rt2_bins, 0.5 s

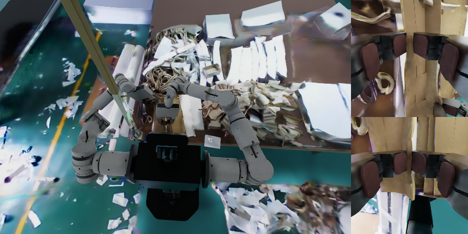R 429 83 71, -1 13 -99, 6 -99 -13, 13. L 613 184 65, 14 -40 -91, 2 -91 41, 15. Camera -199 -45 1393, 46 3 -88, 6 -100 0

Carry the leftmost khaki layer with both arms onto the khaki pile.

0 130 121 166 140 128 130 225 127 121 165 110 127 130 219
